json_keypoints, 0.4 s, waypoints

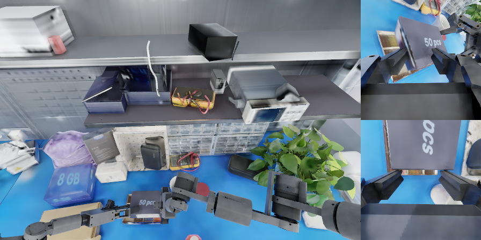R 413 90 64, 33 23 -91, 94 1 35, 72. L 389 227 93, 41 -64 -66, -31 -77 56, 51. Base. Camera 104 4 926, 72 0 -69, -1 -100 -1
{"right": {"points": [372.9, 62.6, 173.9, 369.7, 89.4, 48.1, 456.4, 90.6, 80.2]}, "left": {"points": [339.8, 303.1, 171.5, 377.7, 199.5, 112.6, 399.4, 253.8, 73.2]}, "base": [0.0, 0.0, 0.000]}

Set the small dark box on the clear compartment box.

{"right": {"points": [372.2, 66.4, 169.2, 368.0, 94.1, 43.5, 455.9, 94.7, 75.4]}, "left": {"points": [338.3, 305.8, 166.7, 376.4, 202.6, 107.6, 397.8, 256.2, 68.7]}}
